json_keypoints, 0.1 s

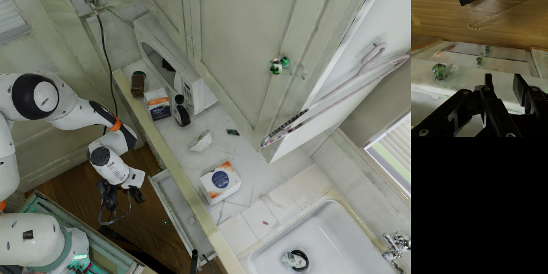R 281 -56 -47, -5 -25 -97, 42 87 -25, 27. Camera 182 -440 1084, 39 23 -89, 50 -87 0
{"arm": {"points": [287.3, -25.4, 68.7, 271.5, -76.1, -41.4, 290.9, -35.4, -53.1]}}

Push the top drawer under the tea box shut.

{"arm": {"points": [320.5, 2.8, -9.7, 303.7, -72.7, -104.4, 322.9, -36.2, -125.5]}}
